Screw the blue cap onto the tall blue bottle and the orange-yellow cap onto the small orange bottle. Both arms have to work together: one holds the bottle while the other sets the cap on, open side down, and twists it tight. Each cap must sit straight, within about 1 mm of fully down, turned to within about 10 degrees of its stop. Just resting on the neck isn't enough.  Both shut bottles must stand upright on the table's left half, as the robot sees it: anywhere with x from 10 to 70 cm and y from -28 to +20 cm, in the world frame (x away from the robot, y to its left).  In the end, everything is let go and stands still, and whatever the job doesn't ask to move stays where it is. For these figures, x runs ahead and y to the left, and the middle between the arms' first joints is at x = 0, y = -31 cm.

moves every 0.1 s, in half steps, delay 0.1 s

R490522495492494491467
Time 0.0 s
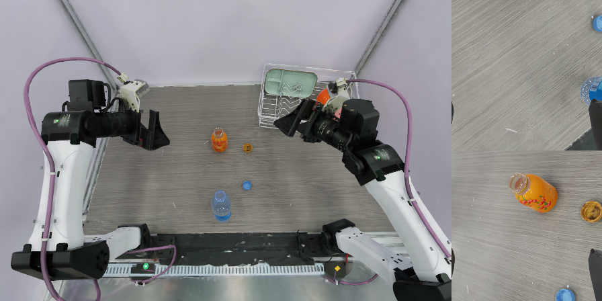C560 R543635354448534579577558525087 L452637347556564552581472448087

R480544488483488480467
R470568483476482468477
R463576479472478461500
R465568477475476458500
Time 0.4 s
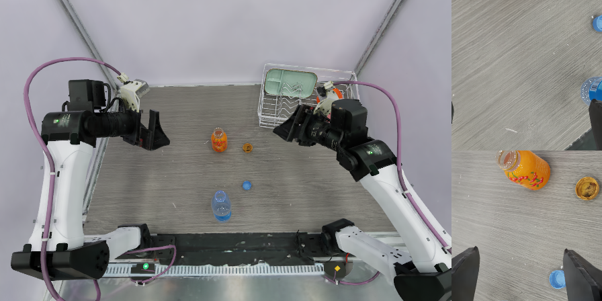C560 R539646352447549569581554524054 L452637347556564552581472448087

R471564478478478458500
R473564478479478457500
R473566478478476456500
R475566479477476457500
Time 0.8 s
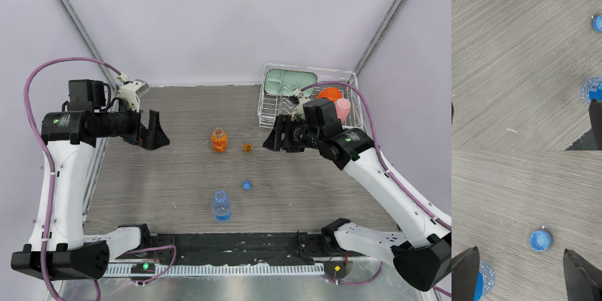C560 R534658348451569554587542526054 L452637347556564552581472448087

R475566479477476457500
R475568479477476457500
R475566477477474457500
R473566478477474457500
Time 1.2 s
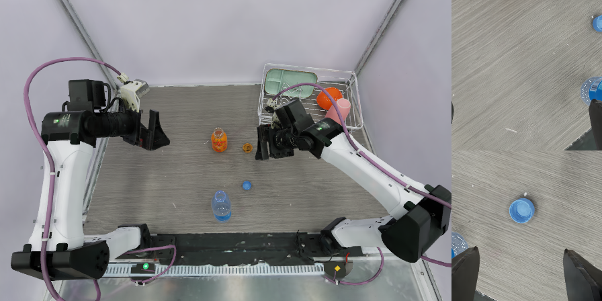C560 R528670345461585536591528531054 L452637347556564552581472448087

R475564477475474458500
R475566477475474458500
R476564475475474458500
R487542482483480467500
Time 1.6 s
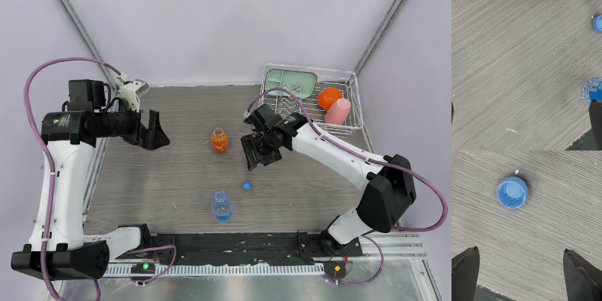C560 R523683342475595519591516539054 L452637347556564552581472448087

R490534482485482470500
R494526484486484475500
R490526485486484475500
R493524485489484478500
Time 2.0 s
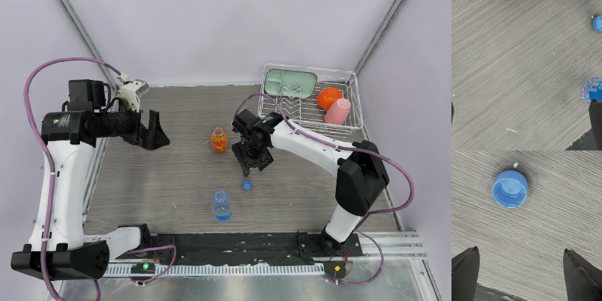C560 R521688340484598510590510543054 L452637347556564552581472448087

R497522484489486478500
R500512487490488482500
R499508490491488484500
R498510488493488485500
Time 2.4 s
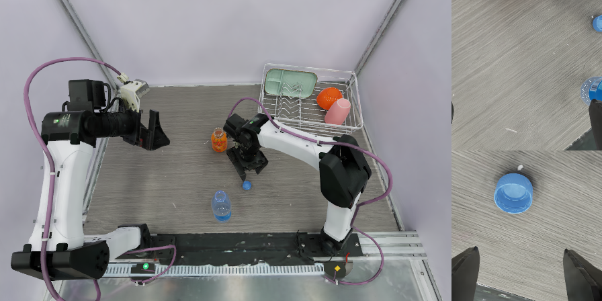C560 R519693339492600503588506546054 L452637347556564552581472448087

R501510486493488485500
R498508486493488485500
R498508488493488485500
R501502492494490487500
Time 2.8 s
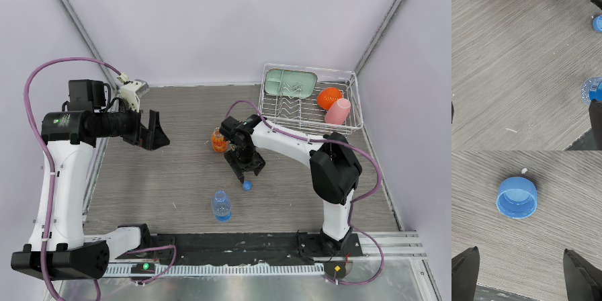C560 R518696338495600500587504548054 L452637347556564552581472448087

R505498490495490488500
R508494491498492491500
R506492492499492493500
R506492492499494493500
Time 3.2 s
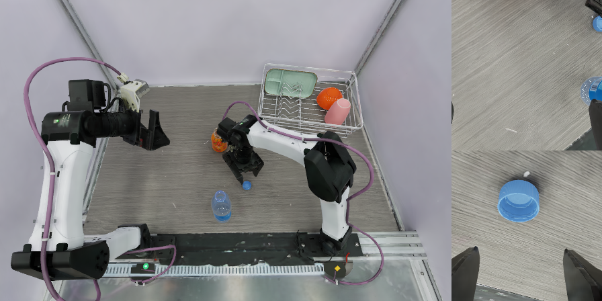C560 R517697338497600498587503550054 L452637347556564552581472448087

R505492493499494493500
R505492493499494493500
R503494495499496496500
R505500496
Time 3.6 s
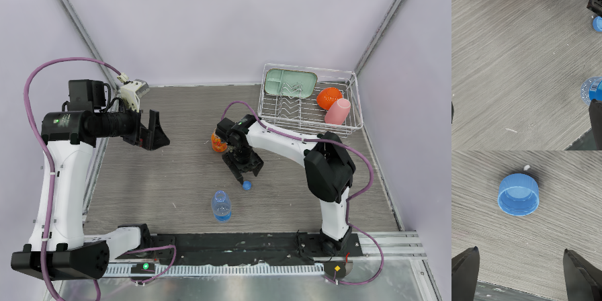C560 R517696337500600499585501552054 L452637347556564552581472448087

R504502499
hold
hold
hold
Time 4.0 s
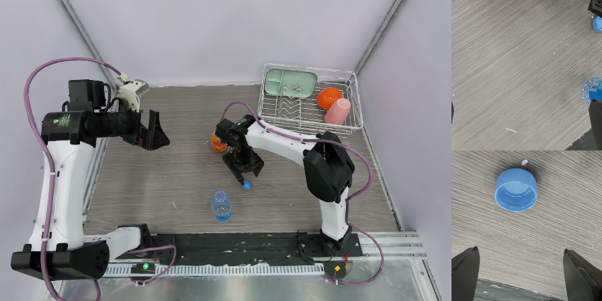C560 R518696337501600497585500552054 L452637347556564552581472448087

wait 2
R498520501
R497540500
R497556500
R497564497
R497560497
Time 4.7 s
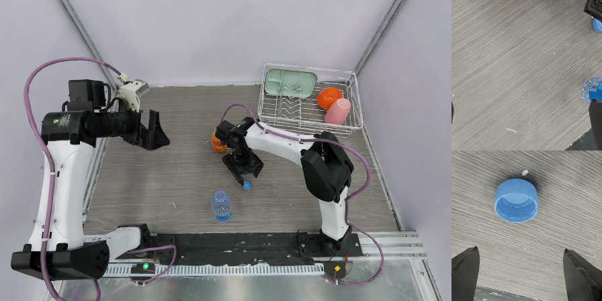C560 R518701337502600497585500552054 L452637347556564552581472448087

R494540500
R494532500
R494530500
R497532497
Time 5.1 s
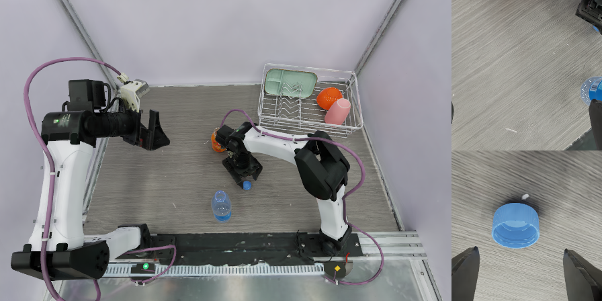C560 R518705337501600498585501552054 L452637347556564552581472448087

R499534493
R501534492
R499534493
R499528493
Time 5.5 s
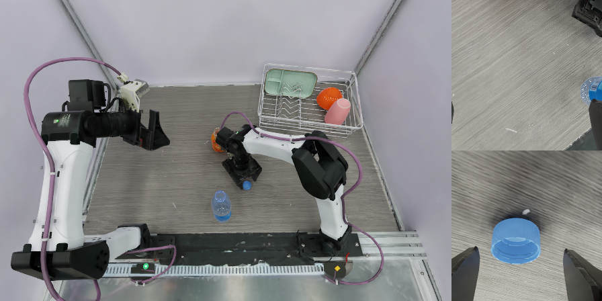C560 R518708337501600498585501552054 L452637347556564552581472448087

R498522494
R499518493
R501514492
R501514492
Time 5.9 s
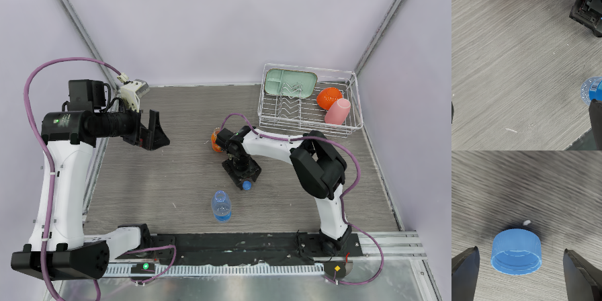C560 R517709337500600498585501552054 L452637347556564552581472448087

R502514490
R502510493
R499506496
hold
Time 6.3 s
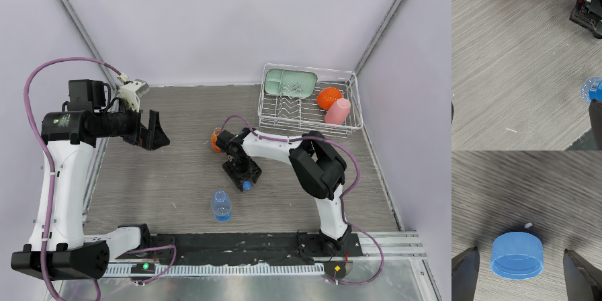C560 R518711336501600498585501553054 L452637347556564552581472448087

hold
hold
hold
hold
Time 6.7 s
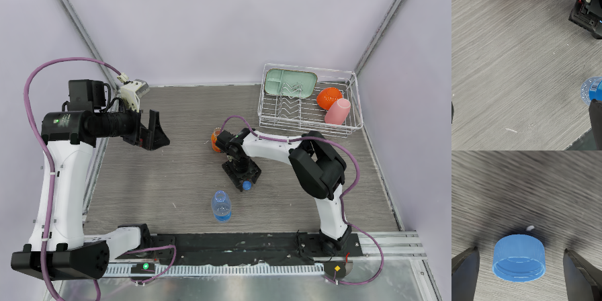C560 R517711336500600498585501552054 L452637347556564552581472448087

R502500499500500500466
R502500499500500500466
R502500499500500500476
R500500500500500500491
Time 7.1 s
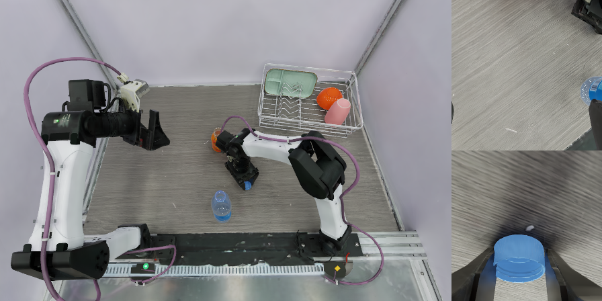C560 R517711336501600498585501552031 L452637347556564552581472448087

R500500500500500500491
R500500500500500500491
R500474500 L519508497492504494467
R500448500501498502490 L537514495484506485467
R503420500508494512490 L556522492475510477476
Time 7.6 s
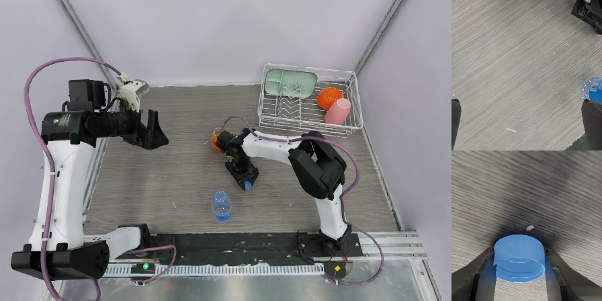C560 R518711336501600498585500552031 L453638348557565551580471448055

R501392502517490523490 L573526488468514469500
R501386504525484536490 L582524488467514465500
R504396502529480544490 L585520488468514462500
R504422505530478545490 L586516490469514461500
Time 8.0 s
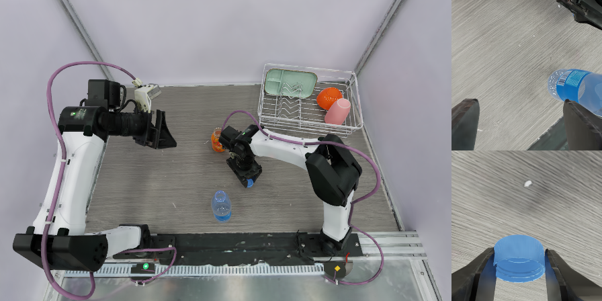C560 R519700335493600504584503555031 L461643346565566538574455450054

R499440511530476545490 L586512490471514459500
R493446516533476548490 L587510491471516459500
R488440523536476551490 L587510489471516459500
R484434524537476553490 L589508490471516459500
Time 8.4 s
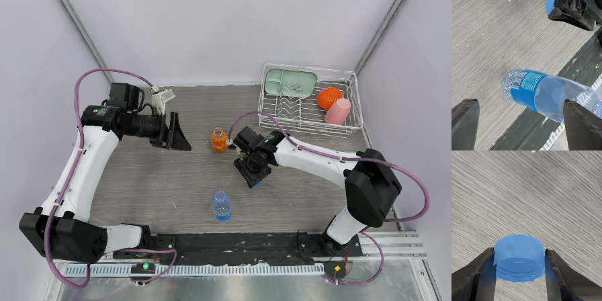C560 R522694332476596513577510563031 L472648345576560524564437456054

R481430527538474554490 L586508490469514458500
R482430526538474554490 L586506490469514458500
R483430523538474554490 L583504490471514456500
R484428521541472554490 L585502488471516456500
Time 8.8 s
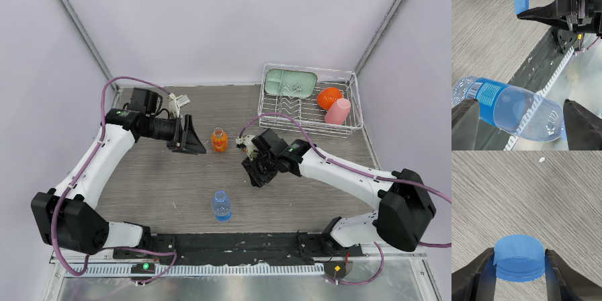C560 R524688332453585523567517572031 L484653343586550509550420467054

R480424520541472554490 L583500490471516456500
R480422520542472556490 L582496491472516458500
R481418518544470555490 L577496492472516458500
R483418517544470555490 L570492493476516460500
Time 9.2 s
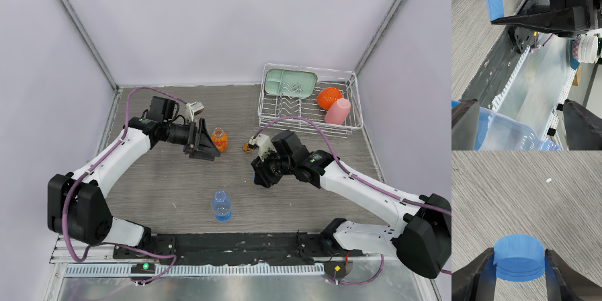C560 R525683332436572528558520579031 L494658342592538499537410478054

R483416514545470553490 L564490492479516463500
R482414513547470555490 L556486492483514465500
R485412510547468555490 L552484490486514468500
R487410509548468554490 L546484490487514469500
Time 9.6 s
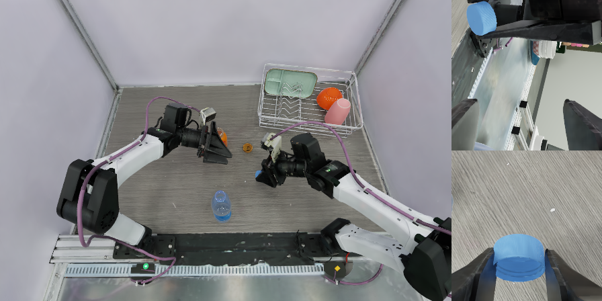C560 R526677333419550531546521587031 L504661341597523491522403491054

R488406508548468554490 L543484492488514471500
R487418503543474542490 L529480491493512477500
R487420500541474539490 L525480489496510480500
R490424498538478536490 L521478488497510481500
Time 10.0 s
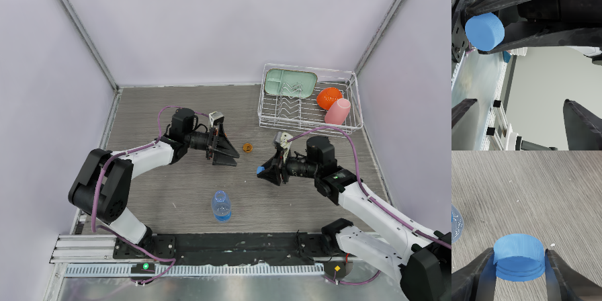C560 R526672334410532529536518592031 L509662341598514487514401498054

R494428500537480534490 L521486488499510483500
R498436501532484528490 L517494486497510487500
R497436500530484527490 L515494487498508488500
R499438498529486525490 L515490487498508488500
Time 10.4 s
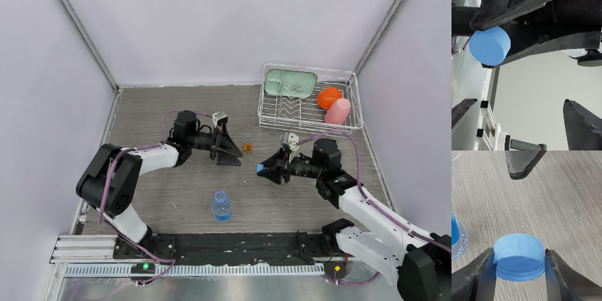C560 R525668334405518526528513595031 L512662341599508485508400501054

R502446499529486525490 L517494486498510488500
R503450497526486525490 L517498486495510488500
R502456499523490517490 L511498485498508491500
R502458499519492513490 L505494488501506492500
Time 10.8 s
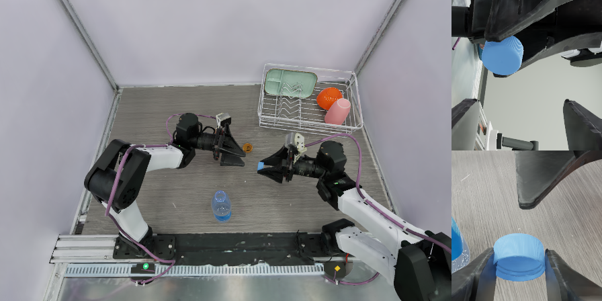C560 R525664333403506522523509597031 L515662341599503483504400505054

R500462500518494509490 L502490487503504495500
R501468502516496507490 L501490489505504496500
R503474503514496504490 L501496489503504497500
R504476502512498505490 L501498489
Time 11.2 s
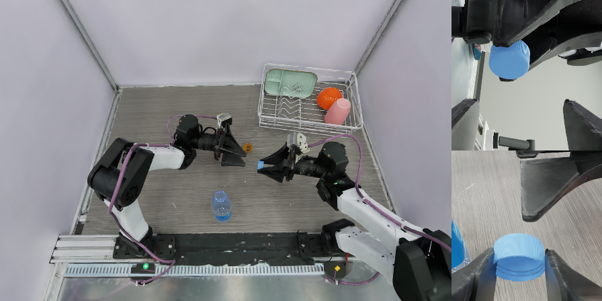C560 R525662333402503520520506598031 L515661341599501483502400504054

R504482502510498502490 L501498489
R501484502508500504490 L501498492
R501490502 L499498496
R500492503
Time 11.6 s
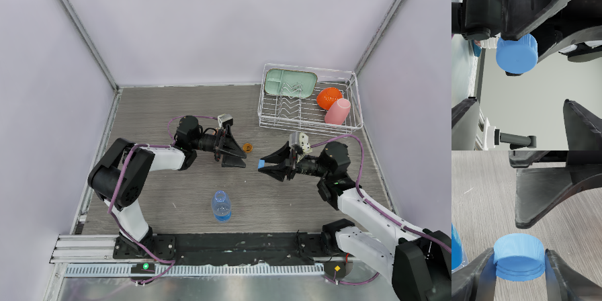C560 R525660333402501520520503598031 L515661339598501481501400503054

R500496500
hold
hold
hold
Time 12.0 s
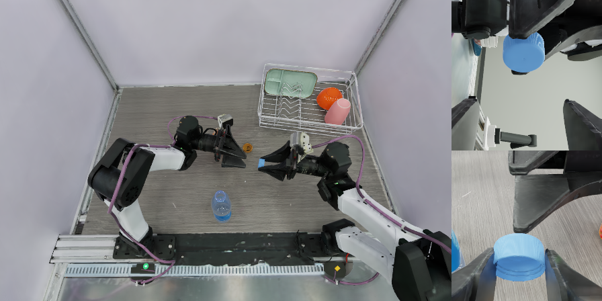C560 R525659333402500519519501598031 L515661339598501481501400503054

hold
R500504500
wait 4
L519498494
L535498486
L538498486
L542496491
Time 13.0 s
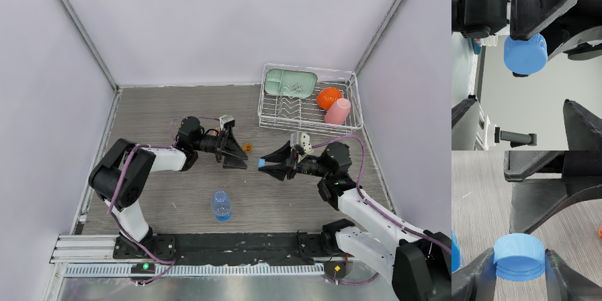C560 R525659333402500519519502598031 L518661336598501479501400503054

L538496502
L538496507500494500500
L532496510
L530496514
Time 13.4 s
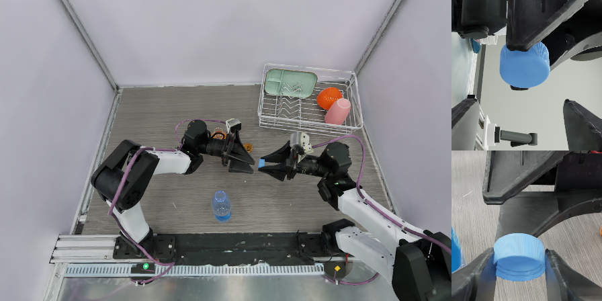C560 R525659333402500519519502598031 L522661333598501478502400503054

L530496517
L531498515
L534498513
L534498513
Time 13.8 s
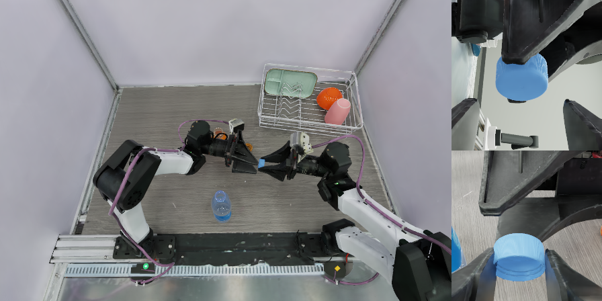C560 R525659333402500519519502598031 L524661333598501479501400503054

L529498515
L523498517
L517498517
L516498518
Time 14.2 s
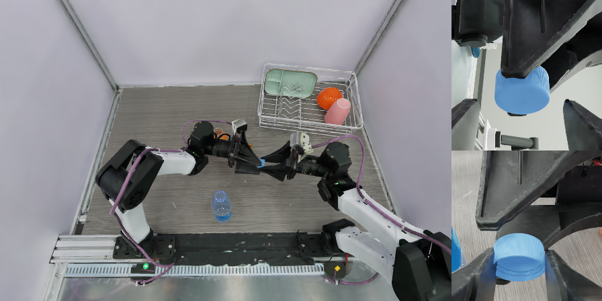C560 R525659333402500519519502598031 L526661333598501479501400503054

L514498517
L514498517
L512498514
L508500506
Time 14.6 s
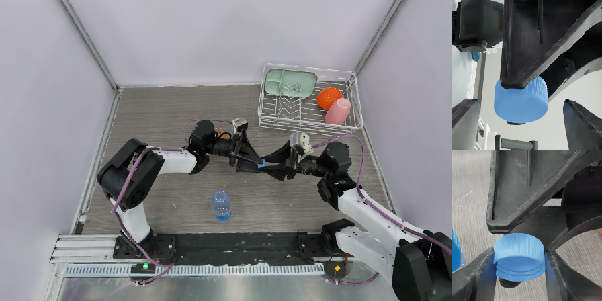C560 R525659333402500519519502598031 L528661335598501480501400503054

L504500502
hold
hold
hold
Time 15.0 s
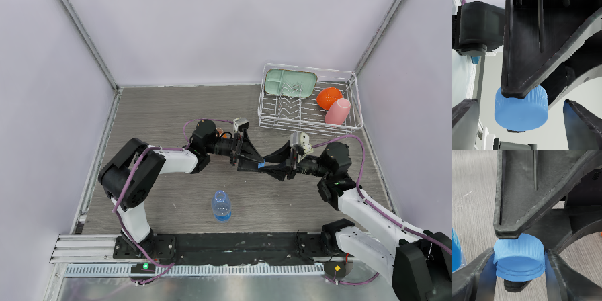C560 R525659333402500519520502598030 L528661335598501481502400503054

hold
L500500500502500499466
L500500500502500499466
L500500500502500499476
L500496500502500499490
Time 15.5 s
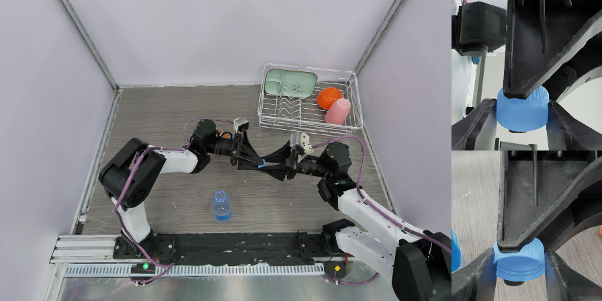C560 R525659333402500520520502598030 L528661335598501481502400503030

L500498500502500499490
L500498500502500499490
R500500500499498498515
R500500500499498498515
R500500500499498498513
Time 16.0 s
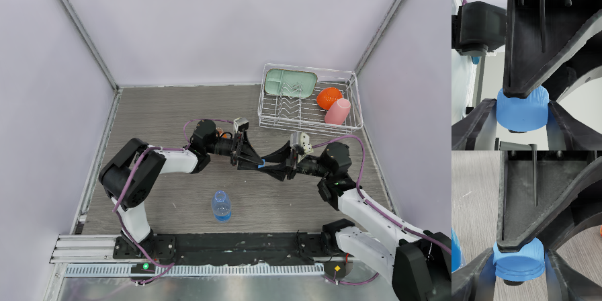C560 R525659333402501520520503598037 L528661335598501481502400504030

hold
R498494501
R498494501
R500492503
